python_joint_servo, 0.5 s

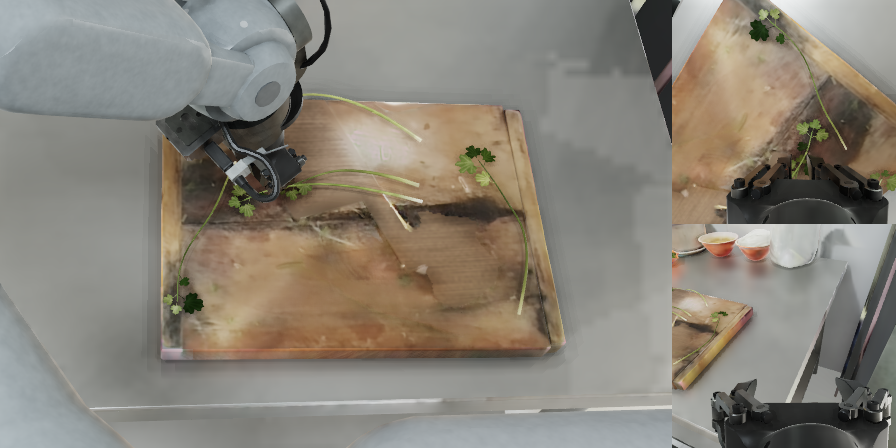R joints 83 -73 -85 116 4 -30 -79, 297 -455 178, 74 30 -60, 38 -92 1, 89. L joints 143 56 -78 -98 80 -38 7, 474 101 66, 14 -19 -97, 78 62 -1, 19. Camera 0 198 874, 46 -18 -87, -8 -98 16
right.servo_j([1.446, -1.267, -1.489, 2.031, 0.063, -0.522, -1.375])
right.gripper.move(0.089)
left.servo_j([2.489, 0.969, -1.356, -1.705, 1.390, -0.655, 0.130])
left.gripper.move(0.019)

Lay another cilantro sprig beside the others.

left.servo_j([2.489, 0.916, -1.294, -1.746, 0.977, -0.540, 0.469])
left.gripper.move(0.020)
